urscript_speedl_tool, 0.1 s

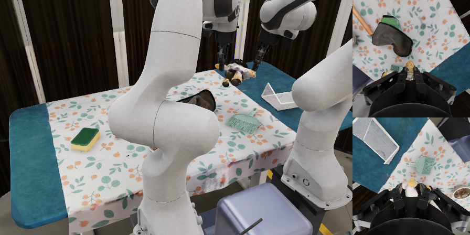R 320 508 1173, -20 96 17, -44 7 -90, 54. L 192 544 1239, 0 100 -1, 32 1 95, 16. Camera 747, 0 54 84, 100 0 0

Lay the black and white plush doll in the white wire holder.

speedl(in_tool([0.006, -0.003, 0.098, 0.00, 0.00, 0.00]), a=5) # right
rq_move(92) # right
speedl(in_tool([0.000, 0.000, 0.000, 0.00, 0.00, 0.00]), a=5) # left
rq_move(254) # left
